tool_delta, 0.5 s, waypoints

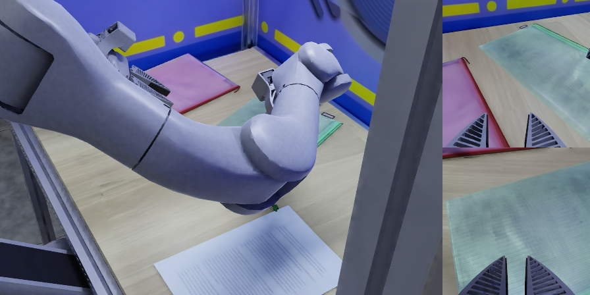R 74 746 952, -28 85 45, 85 0 53, 23. L -135 711 1119, 75 64 15, 19 0 -98, 48. Camera 788, 0 61 79, 100 0 0

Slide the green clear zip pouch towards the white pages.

R506509509500500499501 L500500500500500500499
